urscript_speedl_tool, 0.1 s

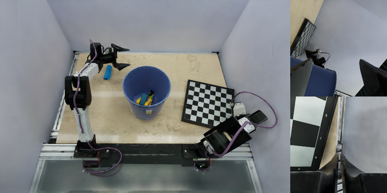R 570 917 297, 35 83 44, 90 -42 8, 5. L -102 745 674, 88 23 41, 0 -88 48, 86. Camera 958, 1 88 48, 100 -1 0

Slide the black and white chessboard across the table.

speedl(in_tool([0.000, -0.100, -0.009, 0.09, -0.05, 0.06]), a=5) # right
rq_move(242) # right
speedl(in_tool([0.000, 0.000, 0.000, 0.00, 0.00, 0.00]), a=5) # left
rq_move(0) # left
